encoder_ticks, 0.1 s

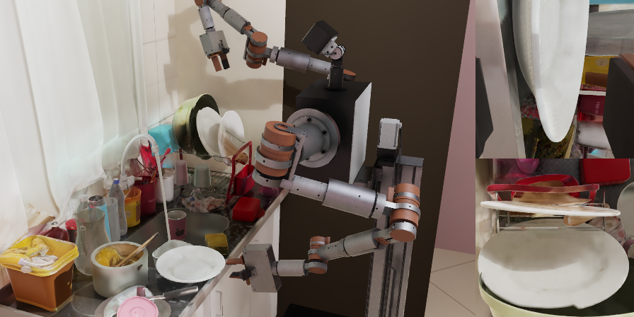R joints 15 91 152 -32 -77 138 159, 498 -353 559, -35 5 -93, 1 100 5, 71. L joints -14 -115 121 -122 -7 -27 -49, 181 311 51, 96 -5 -26, 26 -1 97, 38. Camera -372 1655 953, 35 -87 -34, -93 -37 0
2217,3084,3777,1686,1176,3620,3862,71,1887,742,3421,664,1969,1746,1485,38

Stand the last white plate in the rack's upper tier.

2217,3084,3777,1686,1176,3620,3862,72,1849,740,3408,634,1860,1819,1586,25
